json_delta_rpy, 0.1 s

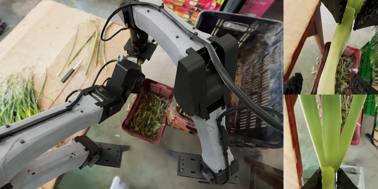R 376 70 145, 4 3 -100, -35 -93 -4, 18. L 306 100 129, 72 -3 -70, -5 -100 0, 57. Camera 55 5 615, 34 9 -94, 11 -99 -5

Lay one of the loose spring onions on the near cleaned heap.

{"right": {"grip": 0.05}, "left": {"grip": 0.55}}
